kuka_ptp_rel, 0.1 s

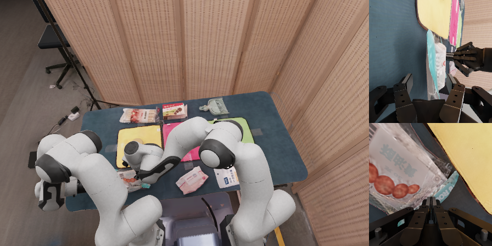R joints 26 40 34 -112 -35 141 -21, 310 269 30, 0 -1 -100, 85 -53 1, 1. L joints 33 41 31 -123 -48 85 43, 262 466 44, 19 -90 -39, 9 -38 92, 56. Camera -138 47 1182, 57 -2 -82, -5 -100 -1

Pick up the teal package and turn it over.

R: PTP_REL {A1 -0.03, A2 0.02, A3 0.02, A4 -0.04, A5 -0.09, A6 0.05, A7 0.09}
R: GRIP(0.2)
L: PTP_REL {A1 0.00, A2 0.00, A3 0.00, A4 0.00, A5 0.00, A6 0.00, A7 0.09}
L: GRIP(55.6)
